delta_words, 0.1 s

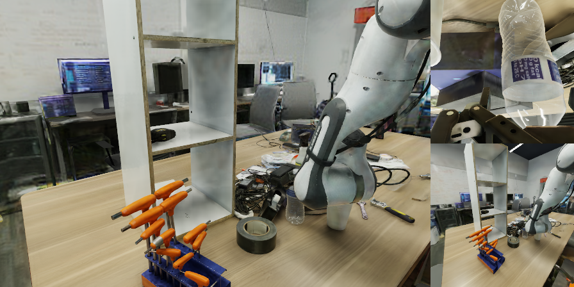R 284 399 814, -8 72 69, -99 2 -13, 88. Camera 543, 0 29 96, 100 0 0

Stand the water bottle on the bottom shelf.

R left 3 down 6 away 2 tipnear 1 tipleft 1 close 40
